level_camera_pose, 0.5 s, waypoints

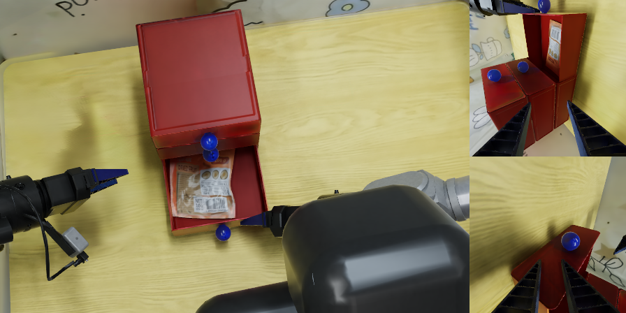R 28 1223 204, -79 61 -2, -61 -79 -10, 30. L -208 1122 269, 79 52 31, -51 85 -12, 52. Camera 1266, 0 96 27, 100 0 0
R507806301421561498439421490030 L448781317579552531449585488052

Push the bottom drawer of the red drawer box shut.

R504805317421561501439421490030 L448780317579552532449585488052
